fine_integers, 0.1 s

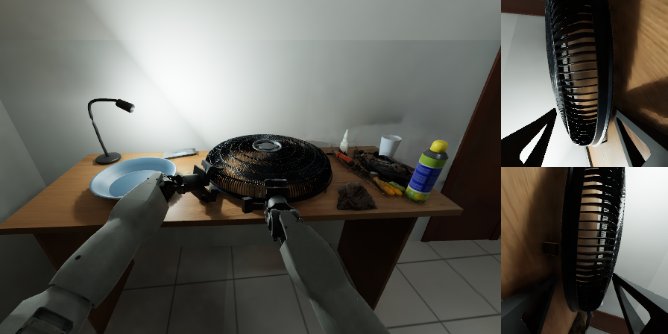R 756 -7 49, 95 3 -30, 30 1 95, 89. L 837 188 55, 65 -69 -30, -21 22 -95, 89. Camera 147 64 494, 87 1 -49, 1 -100 0
75574,-655,4941,14106,14623,10638,8922,83741,18801,5461,-8268,20785,-15220,8873

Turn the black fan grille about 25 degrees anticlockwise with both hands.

76408,-589,5176,14196,14551,10731,8909,84231,18403,5485,-8266,20782,-15231,8873
